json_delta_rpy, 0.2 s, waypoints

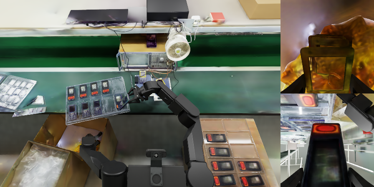R 487 164 900, -23 85 -48, -97 -26 0, 53. L 375 523 316, 13 8 -99, -67 -72 -15, 53. Camera -123 48 1860, 56 3 -83, 2 -100 -3

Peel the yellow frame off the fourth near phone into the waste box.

{"right": {"position": {"x": 0.0, "y": 0.1, "z": 0.0}, "grip": 0.42}, "left": {"position": {"x": -1.0, "y": 1.6, "z": 0.7}, "rotation": {"roll": 0.2, "pitch": 0.1, "yaw": 0.1}, "grip": 0.50}}
